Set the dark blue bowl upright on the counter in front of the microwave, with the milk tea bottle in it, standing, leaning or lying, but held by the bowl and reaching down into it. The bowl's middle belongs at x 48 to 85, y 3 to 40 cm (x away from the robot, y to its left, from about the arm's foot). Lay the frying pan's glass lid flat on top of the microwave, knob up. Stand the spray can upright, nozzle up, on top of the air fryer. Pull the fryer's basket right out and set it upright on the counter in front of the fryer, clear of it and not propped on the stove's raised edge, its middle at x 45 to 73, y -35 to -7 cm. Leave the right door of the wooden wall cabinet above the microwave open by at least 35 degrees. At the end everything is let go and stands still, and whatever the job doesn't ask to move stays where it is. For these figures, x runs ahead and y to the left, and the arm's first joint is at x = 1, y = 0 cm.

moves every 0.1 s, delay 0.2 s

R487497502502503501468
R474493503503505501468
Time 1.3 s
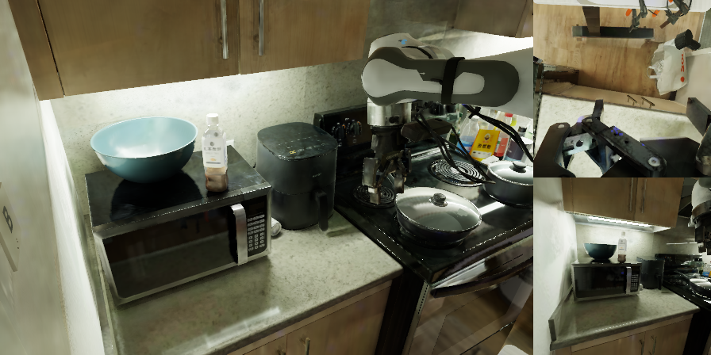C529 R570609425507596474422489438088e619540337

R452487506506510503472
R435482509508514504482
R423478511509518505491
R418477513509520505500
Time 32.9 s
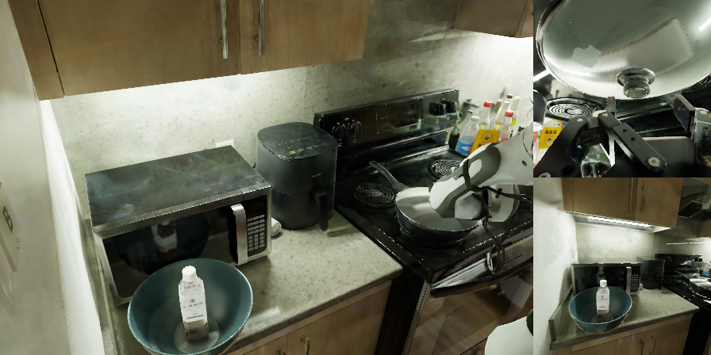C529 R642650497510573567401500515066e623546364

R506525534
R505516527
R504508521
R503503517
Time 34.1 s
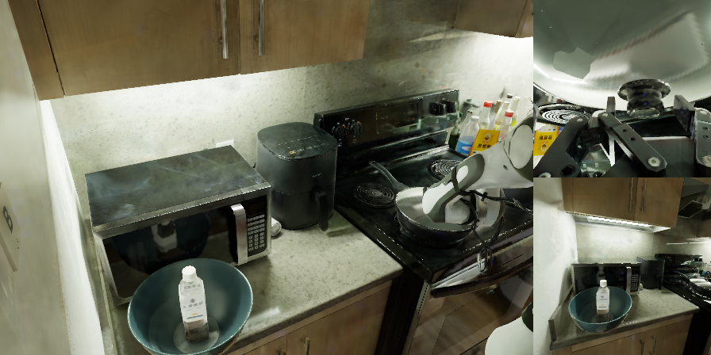C529 R644660508510572569401500515066e625553378

R500499499
R499499498
R499499498
R499499498
R500499498
R500499498
R500499498
R500499498
R500499498
R500499498
R500499498
R500499498
R500500498
R500500498
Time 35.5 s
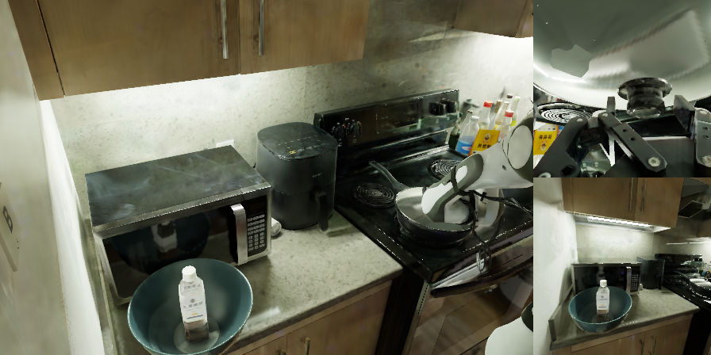C529 R644660509510572569401500515066e625553378

R500501497
R500501497
R500501498500501500460
R500500498500501500460
R499500499500500500460
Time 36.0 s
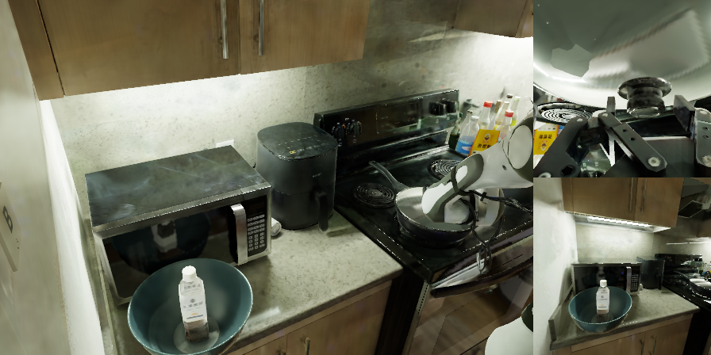C529 R644660509510572569401500515064e625553378

R498500500500500500460
R499500500500500500460
R499500500500500500460
R499500500500500500460
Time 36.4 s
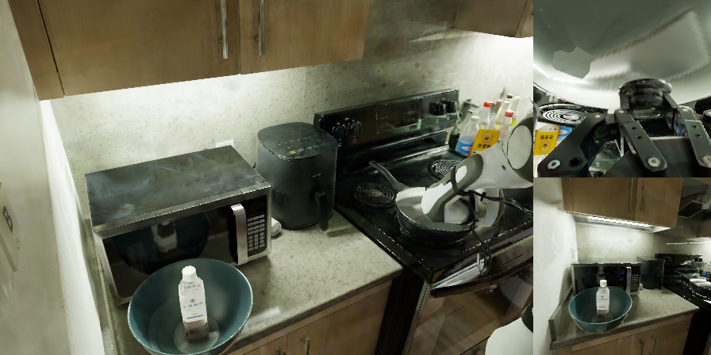C529 R644660508510572569401500515041e624553378

R499500500500500500460
hold
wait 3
R500486500
R500472500
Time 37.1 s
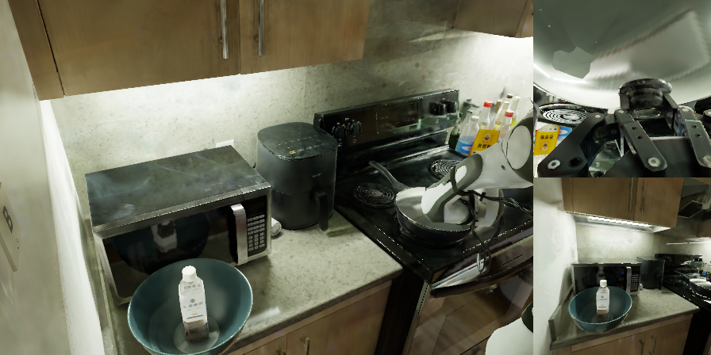C529 R644660508510572569401500515041e624553377

R494448500500499500490
R490426500
R476413499501496500490
R465409497501494500490
R453414495501492500490
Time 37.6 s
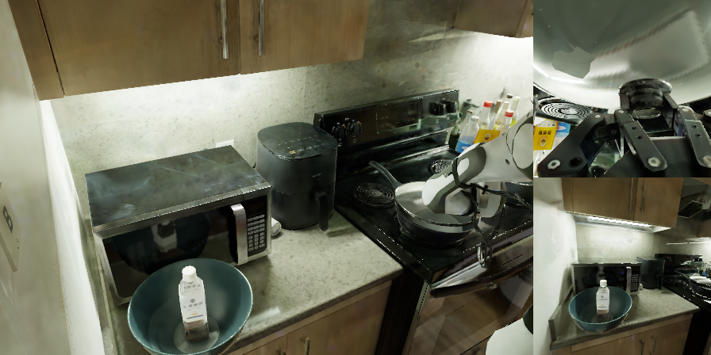C529 R642650508510573568401500514041e623549372

R446421494501491500490
R440430493501490500490
R437436492501490500490
R434443491501489500490
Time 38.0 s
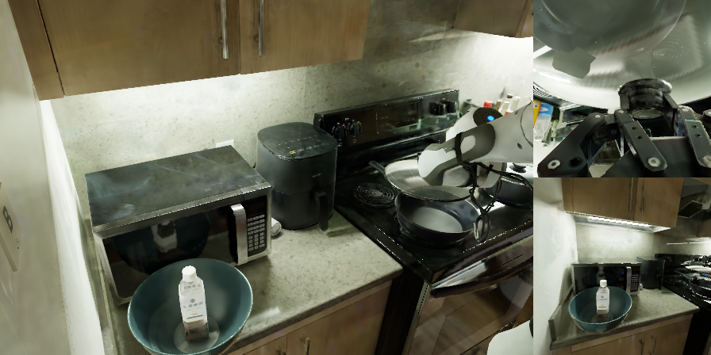C529 R627628506504572569400500506041e619543357

R431447490501488500490
R428454489501488500490
R426460488501487500490
R425467488501487499490
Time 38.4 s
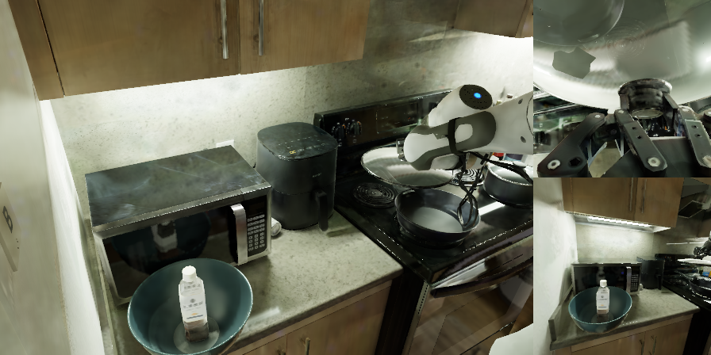C529 R605615501495573568400499493041e616541347

R424472487501486499490
R424475487502486500490
R424476487502486500490
R424477488502486500490
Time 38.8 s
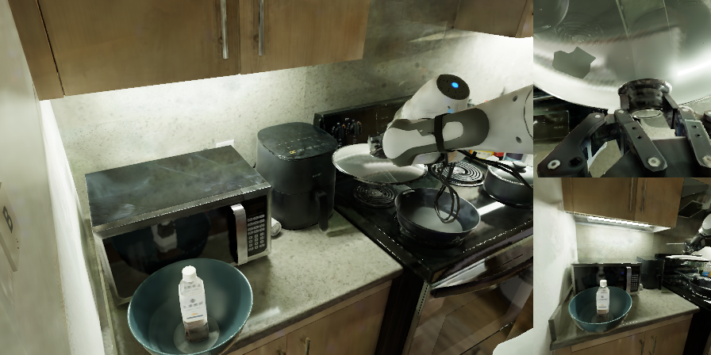C529 R580609494485573567402499478041e614540342

R423477488502486500490
R422476492502486500490
R420476495502486500490
R418478501501487500490
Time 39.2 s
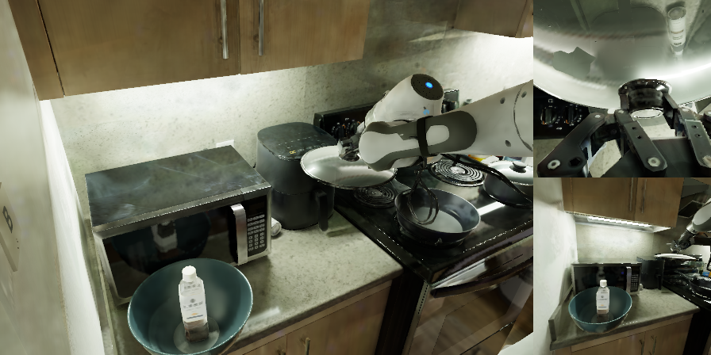C529 R556608487475573564407499463041e612540340

R416481507501487500490
R414484514501488501490
R414486520502489501490
R413488526502491501490
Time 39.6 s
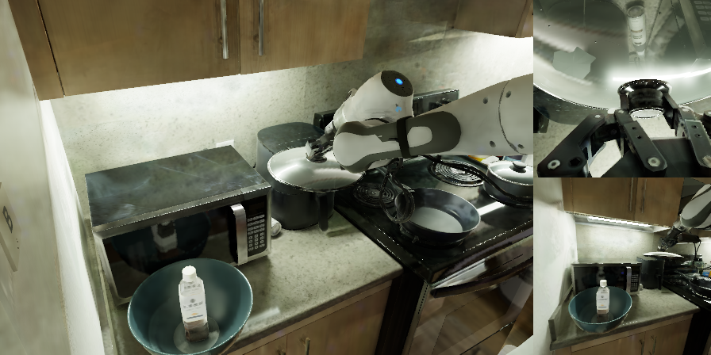C529 R531605480465573559414500450041e609541343

R412489530501492501490
R412491535501493502490
R411492539501494503490
R412493544501496503490
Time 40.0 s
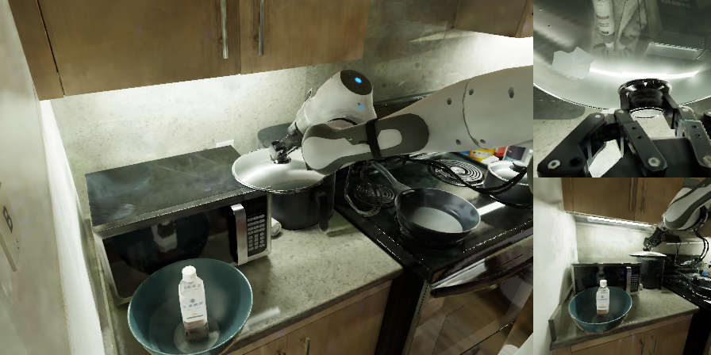C529 R506606479459573554421501438041e603544354

R412494546501497503490
R412495549501497503490
R413496551501498503490
R421503551501499503490
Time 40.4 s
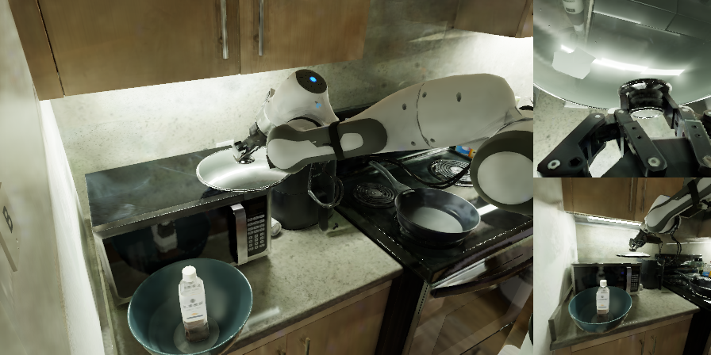C529 R481608483454574550427501431041e592552369

R429509551502500503490
R448516548502502503490
R464520544503503503490
R480518540503504502490
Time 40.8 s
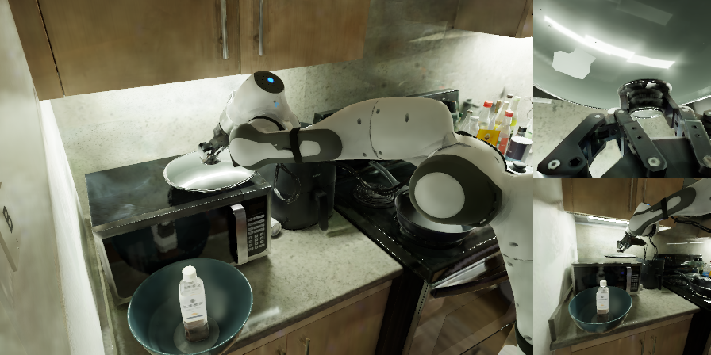C529 R457612488451574545432500427041e578568381

R491513535503504502490
R498505530503504502490
R502505525502504501490
R505505522502504500490
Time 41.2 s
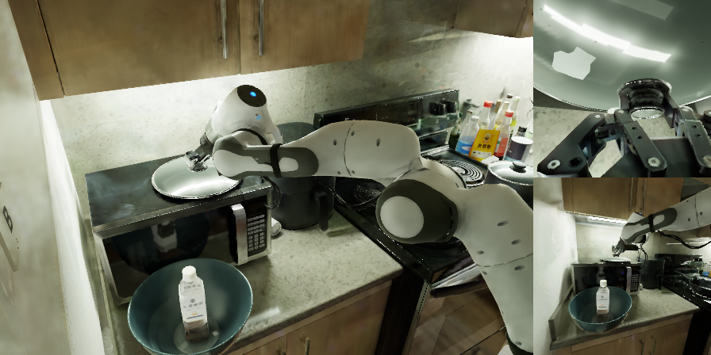C529 R448620493449573546432499426041e570581386

R506504521501504500490
R507504520501504500490
R508504519501504500490
R508505519501504500490
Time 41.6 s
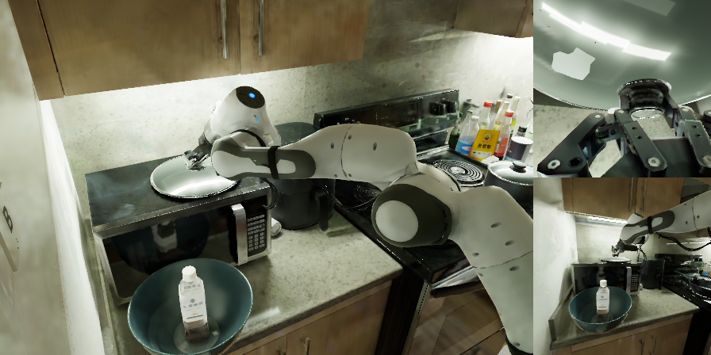C529 R447620494449572546432499426041e569584387

R508505519501504500490
R508504518501504500490
R508504515500503499490
R507504512500503499490
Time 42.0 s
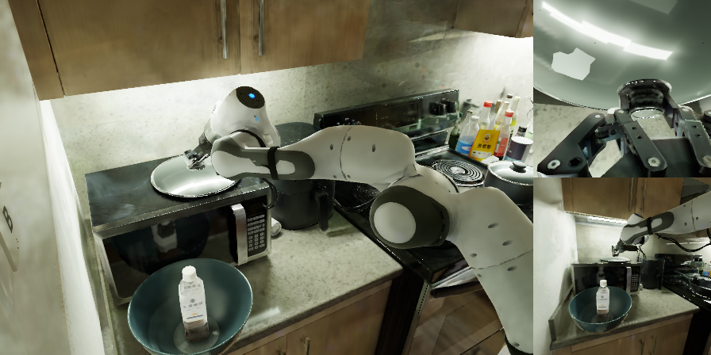C529 R447620496449572547432499427041e568585387

R507504510
R507504509
R506504508
R506504506
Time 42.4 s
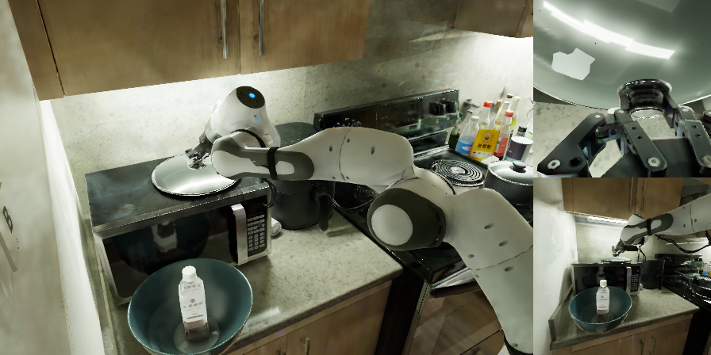C529 R447620497449572548431500427041e568587388

R505504504
R504504503
R504504502
R504504501
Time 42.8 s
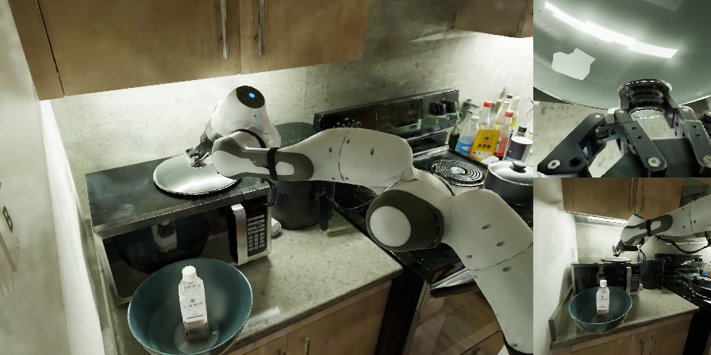C529 R448620499450572549430500428041e568587388

R503504501
R503504501
R503504501499500500524
R503504501499500500524
R503504500499500500524
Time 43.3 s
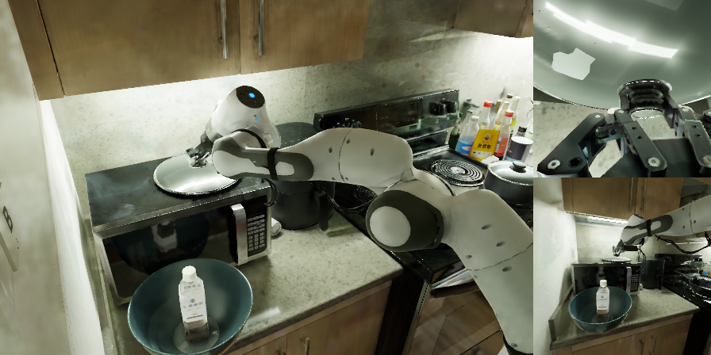C529 R448620499450572549430500429041e568588389

R501502499499500500516
R505491489500499500507
R509480480
R527468469499500500500
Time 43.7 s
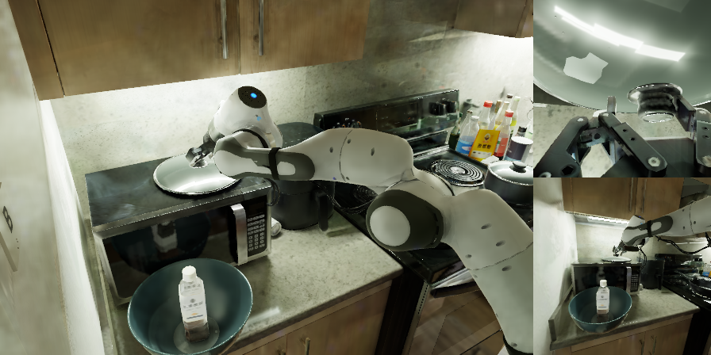C529 R450621501451572549429500429065e568588389

R543456460
R564459455499502501500
R579467451499503501500
R590487447497504500500
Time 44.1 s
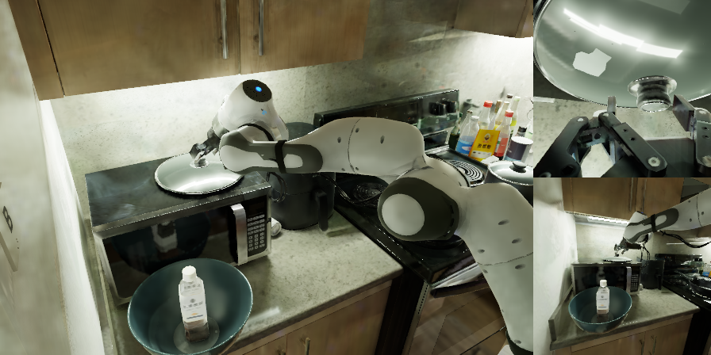C529 R456614499452572550428501430065e573578386

R594513441494504498500
R595537438493504496500
R594545438494504496500
R590546445496503498500
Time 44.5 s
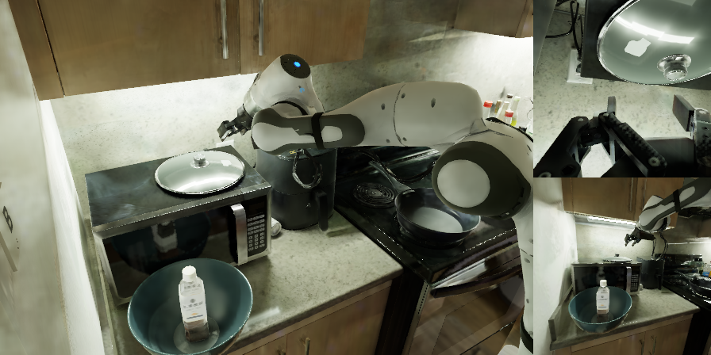C529 R479600495454570555424501436065e588558375

R586537453499503500500
R576541463502502501500
R566548471504502501500
R551559479504500501500
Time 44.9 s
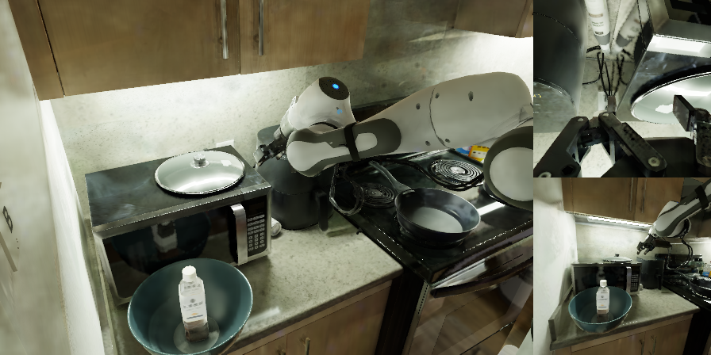C529 R504616487460576552420499440065e599548364

R539566487505499502500
R528569496505498502500
R519571503506498502500
R508571511506498503500
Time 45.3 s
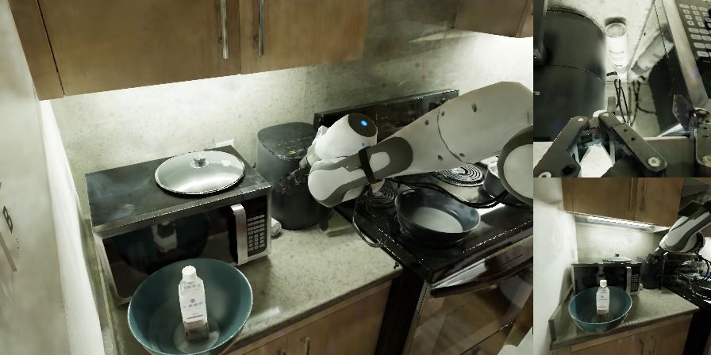C529 R520636484461576553418499442065e602547363

R501570516506498503500
R493564520507499503500
R486556524507499503500
R482543526507499503500
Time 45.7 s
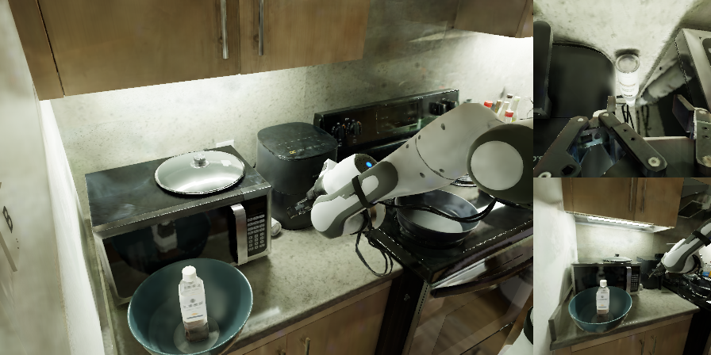C529 R525661486461575553419499442065e600554376

R481533526507499503500
R482521523507499502500
R485512519507499502500
R488500514507499501500
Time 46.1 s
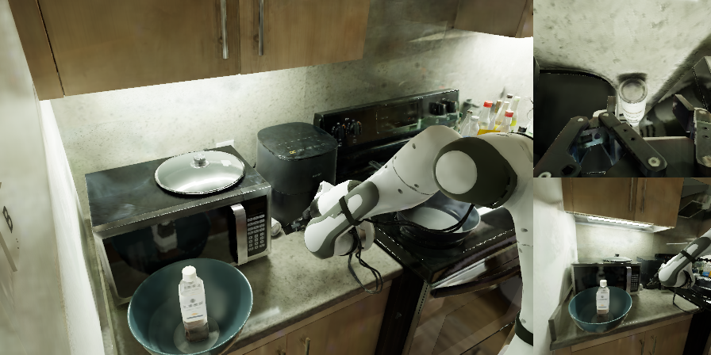C529 R522679491459574554419498442065e596566389

R491492510507499501500
R493487506506499501500
R495485504506499501500
R495485503506499501500
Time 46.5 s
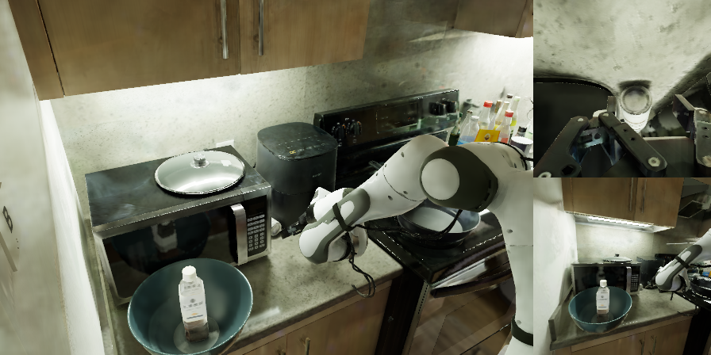C529 R520685494459573555419497442065e594571394

R496485502506499500500
R496488501504499500500
R498492499
R501495499
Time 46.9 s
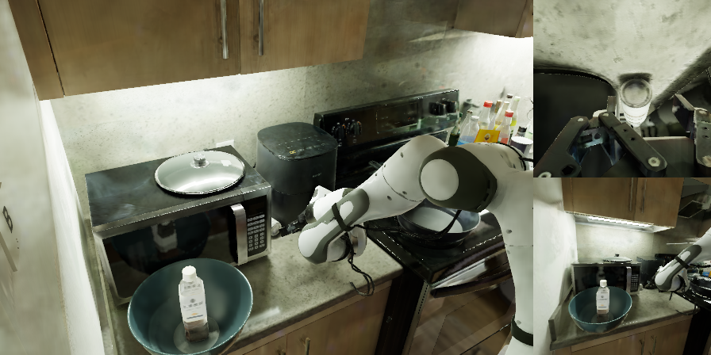C529 R519682496458570557419499441065e593572394

R503496499
R503497499
R502498498
R502500497
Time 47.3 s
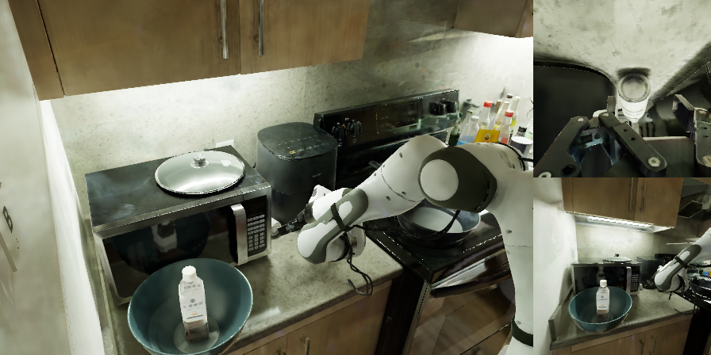C529 R518681496457569558419500441065e593572393

R501501497
R501502496
R501502497
R502501497
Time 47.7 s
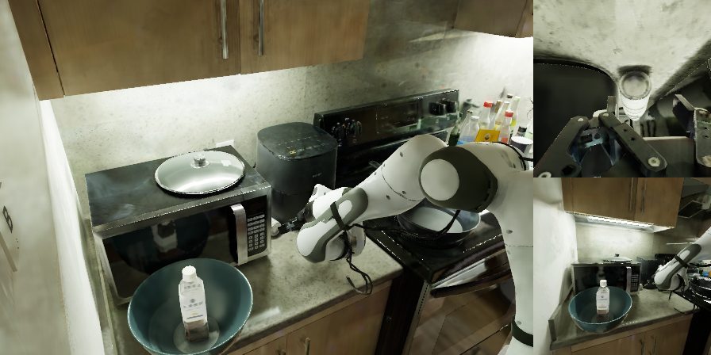C529 R518680496458569559419500441065e593571393

R502501498
hold
hold
hold
